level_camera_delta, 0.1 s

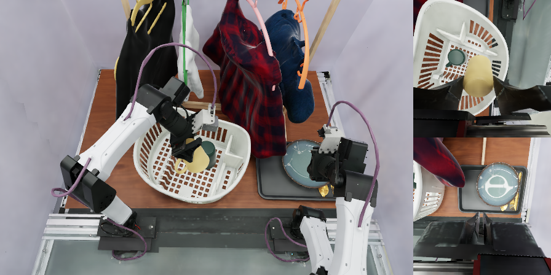R 348 758 307, -3 76 64, 100 2 2, 9. L -40 718 354, 60 78 -16, 2 -22 -98, 71. Camera 965, 1 88 48, 100 -1 0

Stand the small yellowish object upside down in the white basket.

R522530509493494495500 L497509490501507510460
